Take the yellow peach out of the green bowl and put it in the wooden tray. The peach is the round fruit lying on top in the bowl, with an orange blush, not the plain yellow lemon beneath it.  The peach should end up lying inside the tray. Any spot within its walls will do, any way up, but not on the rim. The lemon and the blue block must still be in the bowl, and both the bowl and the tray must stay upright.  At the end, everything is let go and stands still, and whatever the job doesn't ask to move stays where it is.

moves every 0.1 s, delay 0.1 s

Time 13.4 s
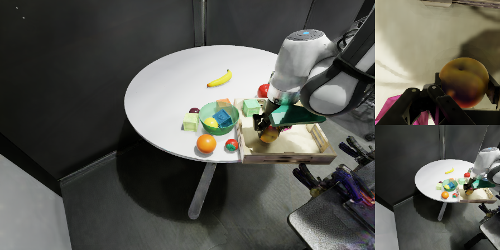C545 R561629360500600500400500500058e605468319

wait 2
R501498499
R501498499
R501498499
R502498499
R502498500
R502498500
R502498500
R501498500
R501497500
R500497500500500500523
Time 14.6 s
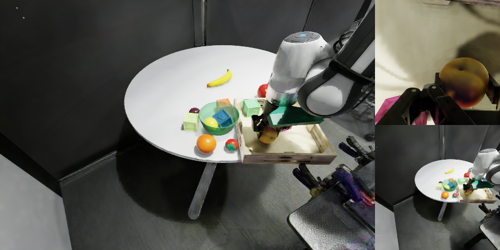C545 R561630360500600500400500500058e604469320

R500497500500500500523
R500497499500500500523
R500497499500500500516
R500491498500500500508
R500485498
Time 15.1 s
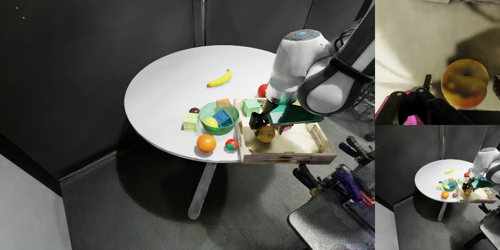C545 R561629361501600500400501500080e605468319

R500472497
R500462496
R502450495
R504442495
R505444494
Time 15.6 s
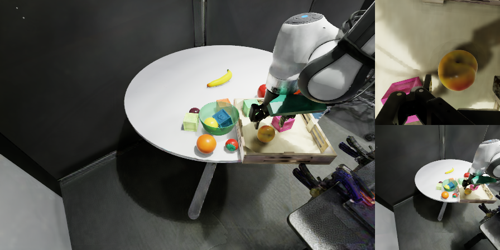C545 R560619362502600501400502501081e609462313

R506448494
R506466493
R505483493
R504496494498499502500
R503502494497499502500
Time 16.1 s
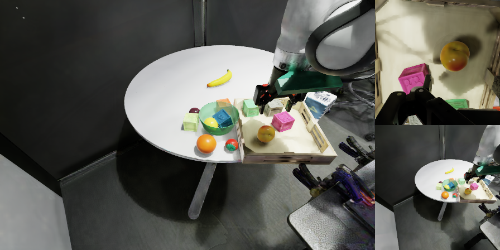C545 R561603361502600502400502502081e615455300

R501504496497499502500
R500503497498499503500
R499503498498499502500
R499502499
R498501500
